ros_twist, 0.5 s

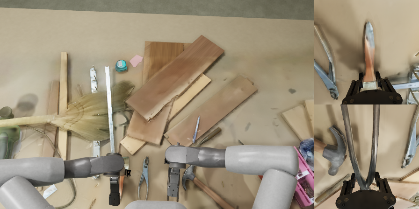R 358 -46 62, 18 0 -98, 1 100 0, 47. L 298 184 17, 6 0 -100, -3 100 0, 31. Camera 67 12 1170, 46 3 -89, 7 -100 0

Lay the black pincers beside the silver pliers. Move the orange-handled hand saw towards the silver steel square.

right_twist: {linear: {x: -0.038, y: 0.049, z: -0.035}, angular: {x: 0.01, y: 0.01, z: 0.04}}
right_gripper: {position: 0.003}
left_twist: {linear: {x: 0.000, y: 0.001, z: 0.000}, angular: {x: 0.00, y: 0.00, z: 0.00}}
left_gripper: {position: 0.032}
